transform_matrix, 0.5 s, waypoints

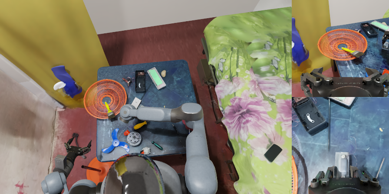R 498 -13 57, 36 -20 -91, -61 -79 -7, 38. L 296 331 228, 77 -22 -60, -29 -96 -3, 103. Camera 55 -35 1287, 40 -3 -92, -11 -99 -2
right matrix: 0.705 -0.612 0.358 0.498 -0.583 -0.788 -0.196 -0.013 0.403 -0.071 -0.913 0.057; gripper: 0.038
left matrix: 0.563 -0.290 0.774 0.296 -0.196 -0.957 -0.216 0.331 0.803 -0.031 -0.595 0.228; gripper: 0.103

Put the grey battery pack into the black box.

right matrix: 0.822 -0.186 0.538 0.683 -0.195 -0.980 -0.041 -0.033 0.535 -0.071 -0.842 0.084; gripper: 0.000
